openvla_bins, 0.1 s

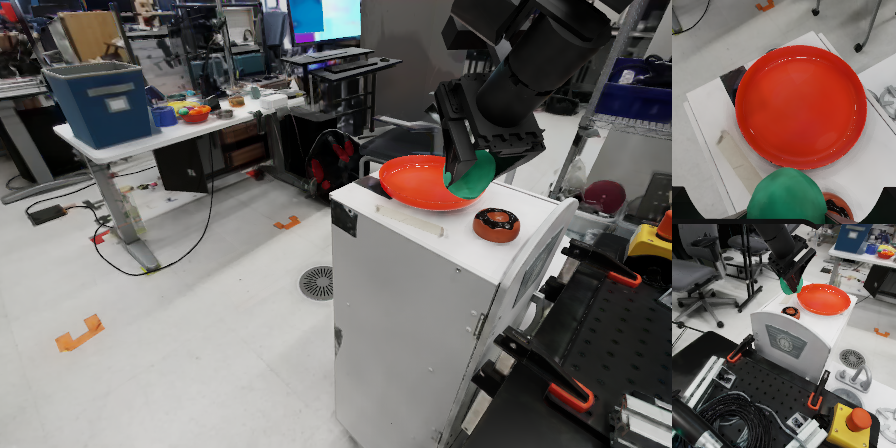R 174 -59 429, -15 33 93, 97 -12 19, 51. Camera 278, -1 -82 -57

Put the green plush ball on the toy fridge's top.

121 133 128 127 128 128 36
